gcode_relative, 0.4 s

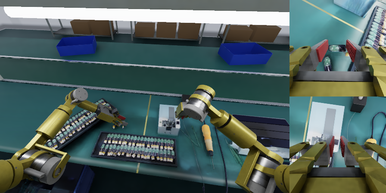R 560 -202 152, 42 1 -91, 1 -100 -1, 15. L 611 138 52, 17 -64 -75, -93 -37 10, 46. Base. Camera 60 1 781, 73 0 -68, -1 -100 -1

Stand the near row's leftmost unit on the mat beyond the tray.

T1 G91 G1 X0.0 Y0.0 Z0.0 A0.0 B0.0 C0.0 S17.0
T2 G91 G1 X13.6 Y-11.3 Z-1.9 A0.4 B-0.5 C1.5 S42.8
M100 (base) 0.0 0.0 -0.1
